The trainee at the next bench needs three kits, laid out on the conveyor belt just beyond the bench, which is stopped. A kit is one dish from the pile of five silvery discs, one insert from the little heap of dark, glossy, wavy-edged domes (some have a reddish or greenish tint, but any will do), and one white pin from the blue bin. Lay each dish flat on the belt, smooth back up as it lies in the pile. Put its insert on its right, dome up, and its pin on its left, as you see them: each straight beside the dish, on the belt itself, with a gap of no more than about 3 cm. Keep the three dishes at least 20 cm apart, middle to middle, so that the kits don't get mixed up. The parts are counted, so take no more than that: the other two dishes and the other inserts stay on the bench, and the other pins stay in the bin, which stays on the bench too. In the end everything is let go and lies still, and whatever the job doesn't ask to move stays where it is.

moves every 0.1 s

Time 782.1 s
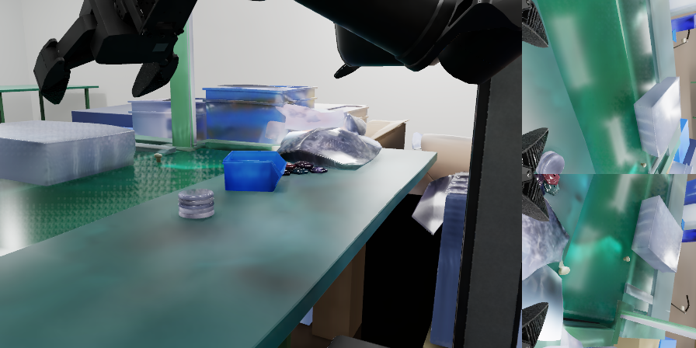C512 R548508597419558510511499599093e628489514 L446510401449558564577496564092e558490380

L499502505500502500500e498501500
L498509519500507500500e493503500
L498519538499515500500e487506500
L501528555498522500500e481508501
L507534568498528500500e477509502
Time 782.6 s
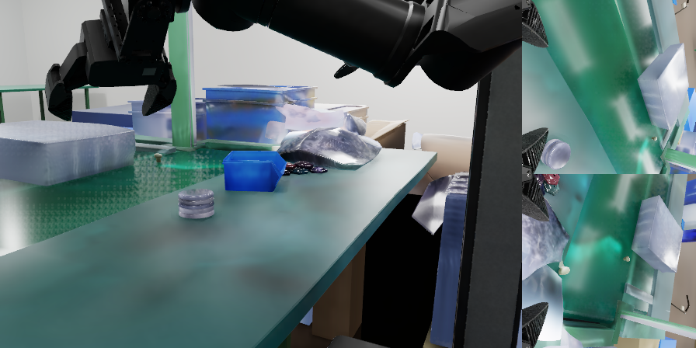C512 R548508597419558510511499599093e628489514 L446519417465560572590499544092e553492380

L517539576497532500500e475509502
L528543576495534500500e475508503
L538543571494535500500e476507503
L543541560493534500500e477506503
L543536546493530499500e480505502
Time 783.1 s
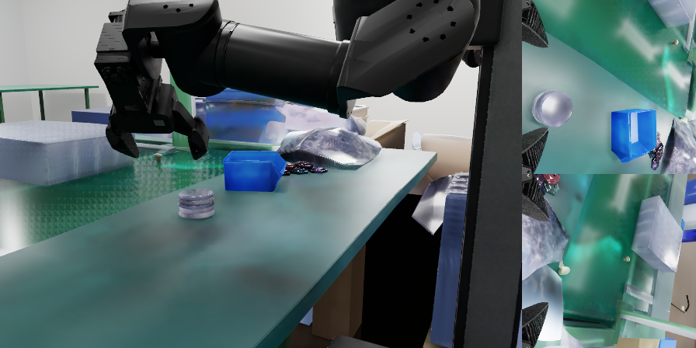C512 R548508597419558510511499599093e628489514 L463540450509568573599501487092e541496381

L537528532495523499500e485503502
L523518518497514500500e491502501
L510508506498506500500e496501500
L502502501
hold
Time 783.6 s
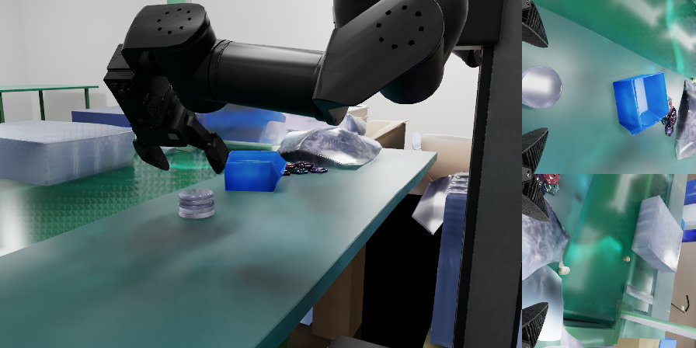C512 R548508597419558510511499599093e628489514 L471546457521571567595500470092e538496381

hold
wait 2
L500500502500500500484
L501500505500500500484
L501505504500500500487e493494487
L500510503501500500494e492493484
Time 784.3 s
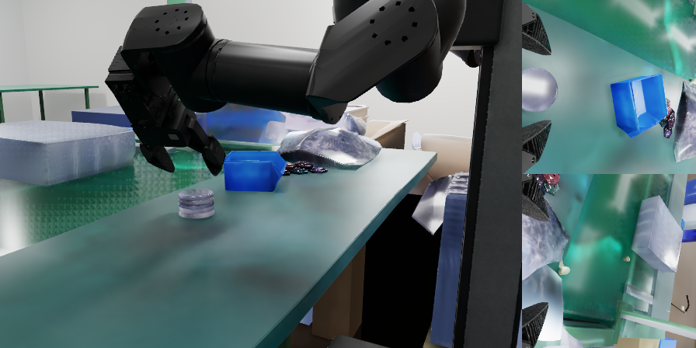C512 R548508597419558510511499599093e628489514 L470547458521571568595501470077e536496380

L502515497
L502513499
L501511500
L500510500
L500509500
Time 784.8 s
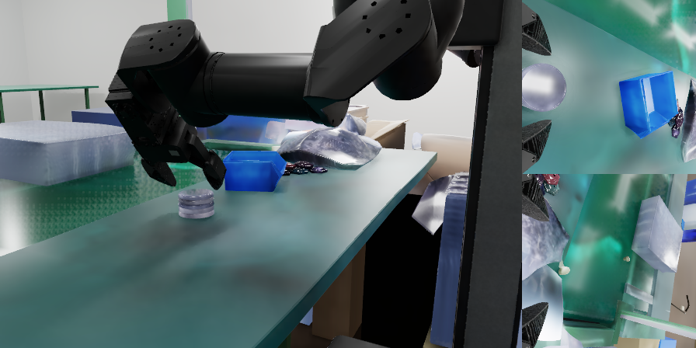C512 R548508597419558510511499599093e628489514 L471553458521571567595500470077e535495378

L500506500e497498496
L500505500e497498496
L501505499
L501504500500500500460
L500502500500500500460
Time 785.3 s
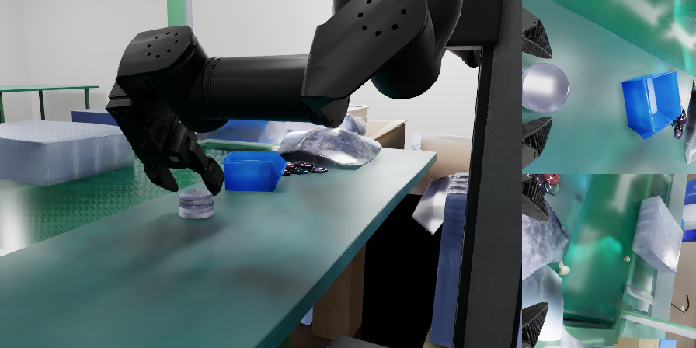C512 R548508597419558510511499599093e628489514 L471554458521571567595500470064e534494377

L500501500500500500460
L500501500500500500460
L500501500500500500460
L500501500500500500460
L500494500
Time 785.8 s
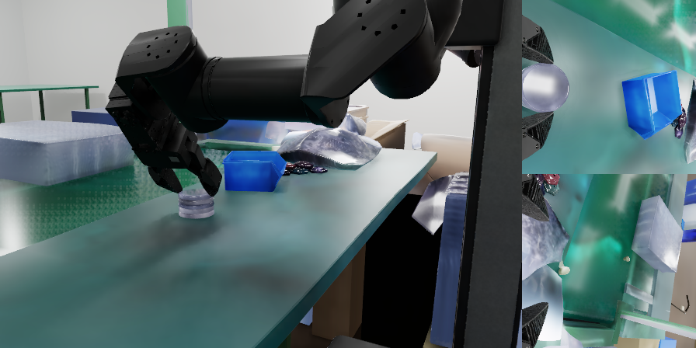C512 R548508597419558510511499599093e628489514 L471554458521571567595500469058e534494377

L500488500
L500484500
L500486500
L500492500
L500496500
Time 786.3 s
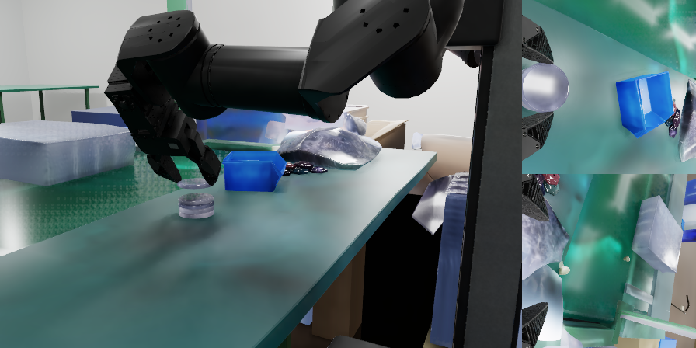C512 R548508597419558510511499599093e628489514 L471550458521571567595500470058e535494377

hold
hold
hold
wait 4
L496501503501498500490e499501501
L484503509502493500490e496503505
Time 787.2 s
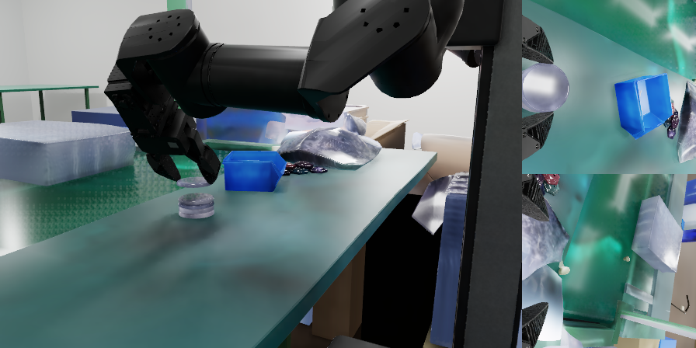C512 R548508597419558510511499599093e628489514 L469549459519570568596501472058e534494378

L467506517504486500490e491506511
L453507524505480500490e487509516
L444511525505476500490e484510520
L439514523504474499490e481510523
L438518519502473498490e479510525
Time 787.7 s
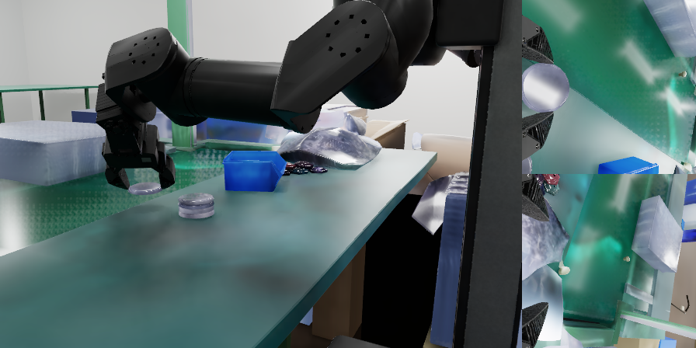C512 R548508597419558510511499599093e628489514 L442555468490566575599501513058e527498385

L441520515500474499490e478508525
L448522510498476498490e479506525
L458522506497479497490e481505523
L467518504497483498490e483503520
L477514502497487499490e487502515
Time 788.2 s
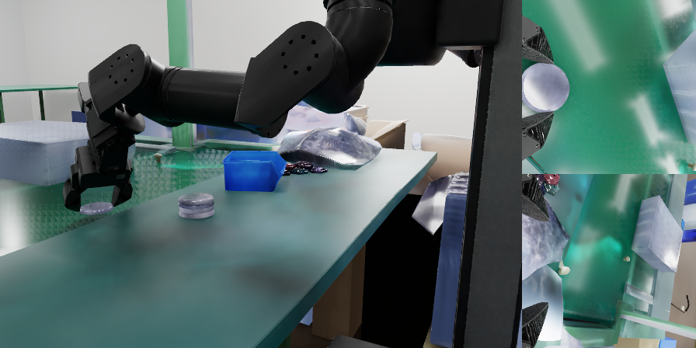C512 R548508597419558510511499599093e628489514 L419565470464570562587500550058e518501396

L487509502497493499490e492501510
L496504503e496501505
L498500502
hold
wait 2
L500502501
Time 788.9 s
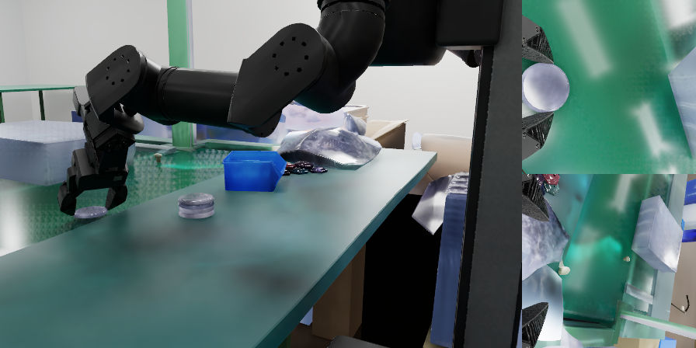C512 R548508597419558510511499599093e628489514 L417567470462571559585500553058e516501398

L500504501
L500504501500500500514
L500504501501500500513
L500502501501500500510
L500502500500499500505e497498496
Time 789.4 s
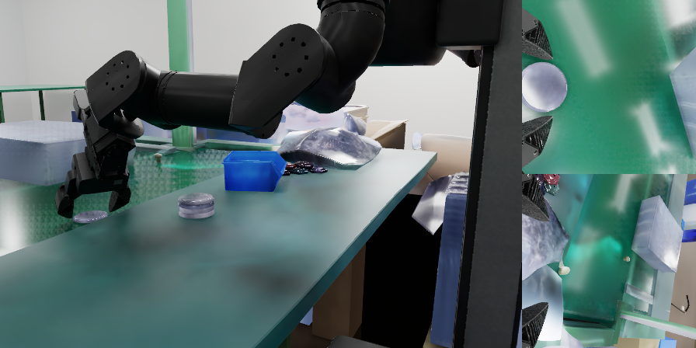C512 R548508597419558510511499599093e628489514 L417568471462571560585500553069e516501398

L500495500500499500508e497498493
L501488499499501500508
L500484500500501500506
L500484501
L500489500
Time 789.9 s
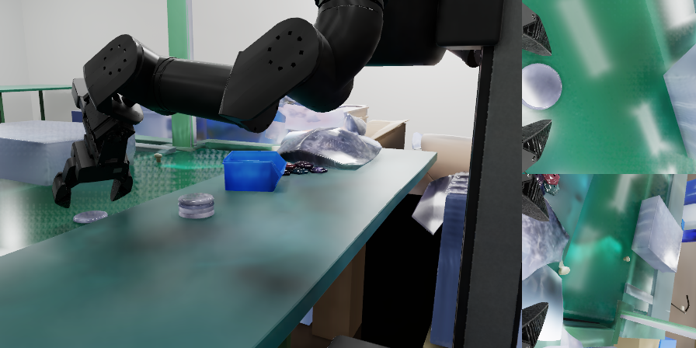C512 R548508597419558510511499599093e628489514 L417563471463571560585500553076e514500395

L499494500
hold
hold
hold
L504498497500502501500e503499494
L516494492500510503500e507495478
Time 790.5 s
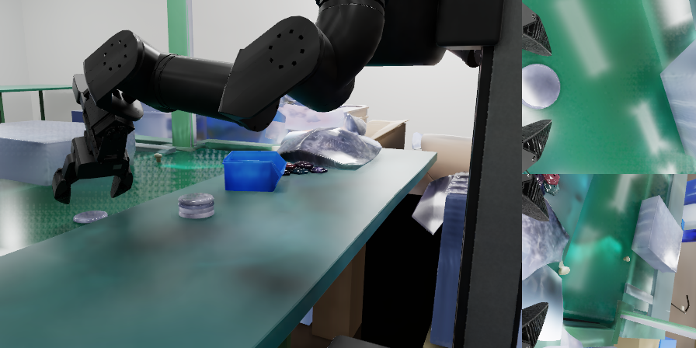C512 R548508597419558510511499599093e628489514 L418561470464570561587501550076e515499392

L534489486500520504500e510487459
L554486480499528503500e512478445
L574484478498535502500e512470440
L589484479498539500500e509464443
L593486478497539498500e505463451
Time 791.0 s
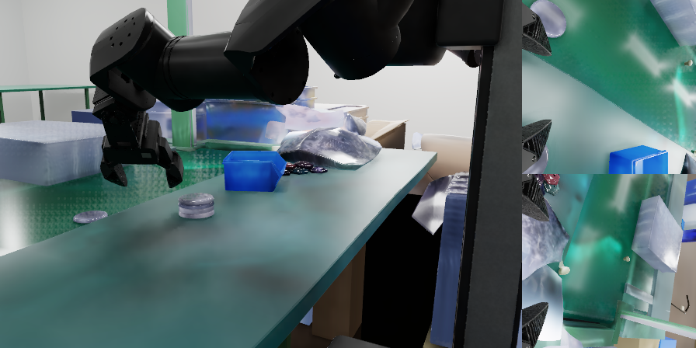C512 R548508597419558510511499599093e628489514 L453552463502569572600503494076e520487368

L581489479497533497500e501467463
L552493485498520498500e499478478
L522498493498508499500e500490491
L506500498
hold
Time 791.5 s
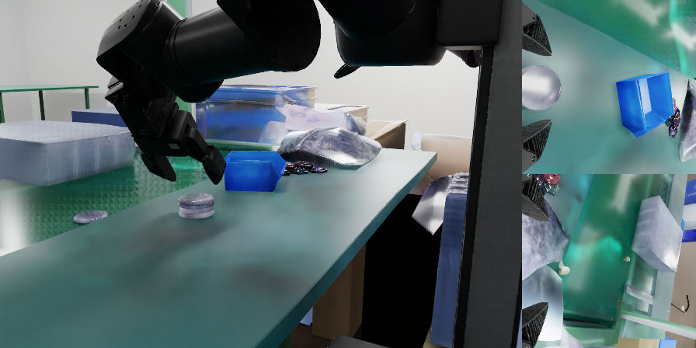C512 R548508597419558510511499599093e628489514 L471550458521571567595500470076e520479359

hold
hold
L500505500
L500509500
L500512500
L499511500
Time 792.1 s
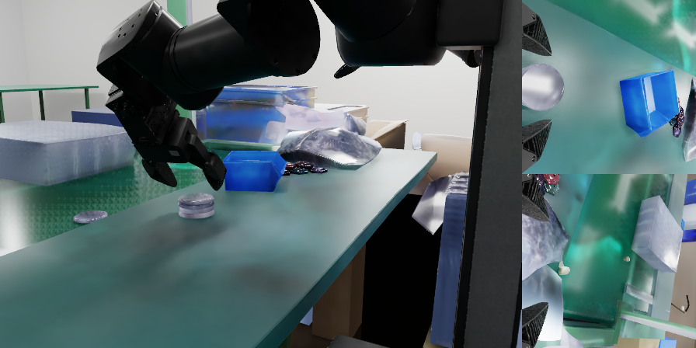C512 R548508597419558510511499599093e628489514 L471552458522571567595500469076e520480360

L499510500
L499509500
L500506501
L500505501
L499505501
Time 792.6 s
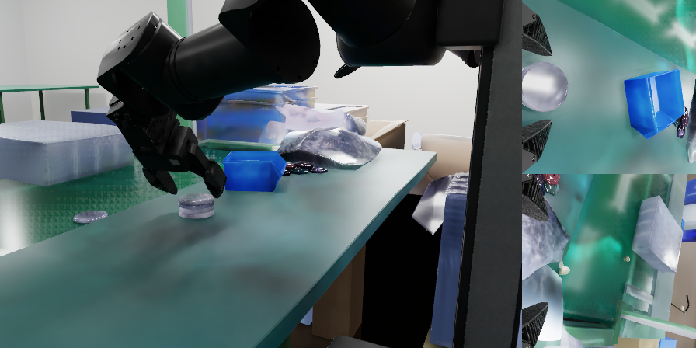C512 R548508597419558510511499599093e628489514 L471556458522571567595500469076e519481361

L499504500501499500460
L499501500501499500460
L500501500500499500460
L500501500500500500460
L500500500500500500460
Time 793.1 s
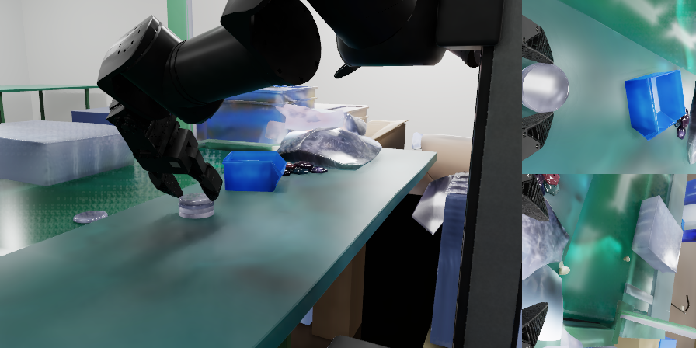C512 R548508597419558510511499599093e628489514 L471557458521571567595500469058e520481361

L500501500500500500460
L500494500
L500488500
L500484500
L500486500
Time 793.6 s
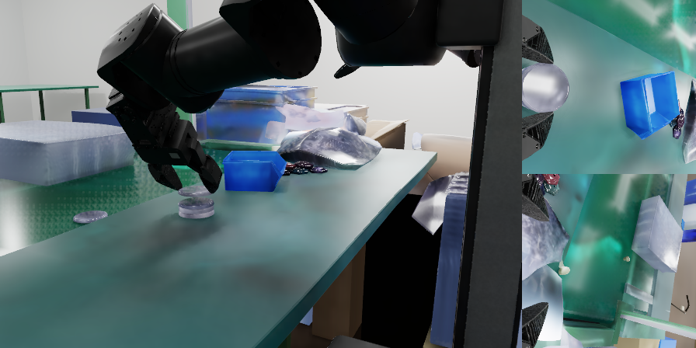C512 R548508597419558510511499599093e628489514 L471553458521571567595500470058e520480360

L500492500
L500497500
hold
hold
L498500503501499499490e499501501
L490502514503494499490e496506507
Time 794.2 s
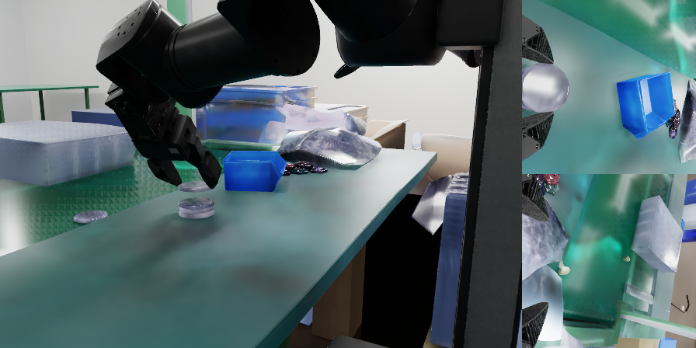C512 R548508597419558510511499599093e628489514 L470551459520570568596500472058e519481361

L477506528505489498490e492513515
L470508542508485497490e486519523
L461509553509482496490e480521531
L459512560508481495490e475522538
L457513566506481495490e470520544
